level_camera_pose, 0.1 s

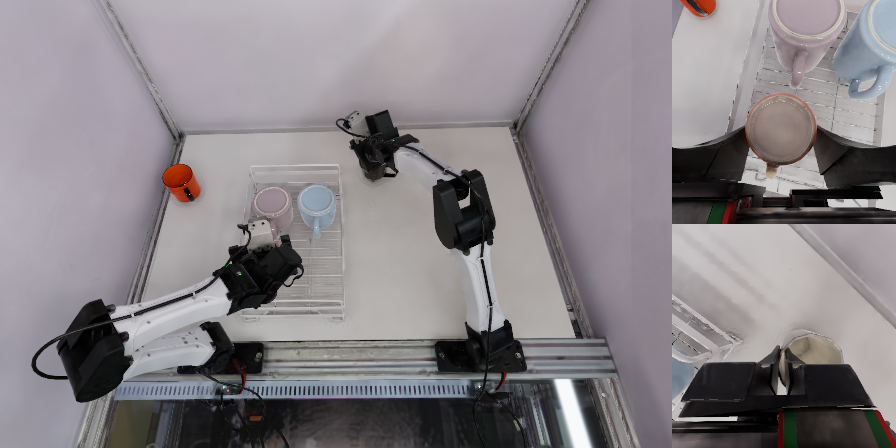R 48 864 718, -40 71 58, 77 -9 63, 7. L -204 849 401, -18 56 81, 98 0 22, 88. Camera 953, -3 86 51, 100 4 0
R512716429460571558577491563007 L449712350482556581598500522088

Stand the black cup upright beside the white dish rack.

R512708429460571558576491564000 L450706348483558580598502520088
